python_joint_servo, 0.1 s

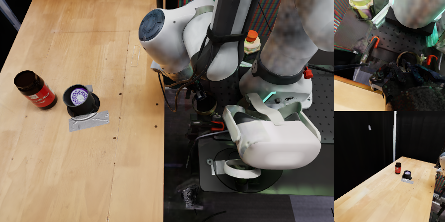R joints 2 6 5 -169 -11 150 -4, 189 12 16, -42 -14 -90, -35 94 1, 29. Camera 274 405 621, 3 -46 -89, -100 -7 0
arm.servo_j([0.035, 0.096, 0.083, -2.957, -0.190, 2.615, -0.068])
arm.gripper.move(0.029)

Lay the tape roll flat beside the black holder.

arm.servo_j([0.033, 0.113, 0.064, -2.981, -0.232, 2.684, -0.033])
